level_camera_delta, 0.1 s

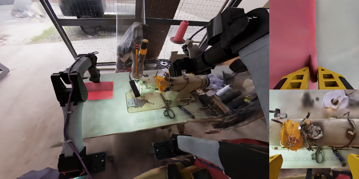R 236 257 303, -8 88 48, 99 0 16, 93. L -291 538 488, -10 98 16, -11 -17 98, 8. Camera 561, 4 80 60, 100 -5 0

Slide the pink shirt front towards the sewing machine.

L499497500501500501492
